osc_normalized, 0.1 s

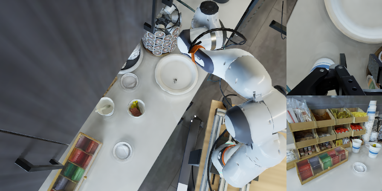R 309 -468 148, 0 1 -100, 97 22 0, 37. Camera 393 120 1389, 6 -22 -97, -96 -27 0

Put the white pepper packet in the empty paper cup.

[0.022, 0.073, -0.032, 0.004, -0.007, 0.020, 0.15]
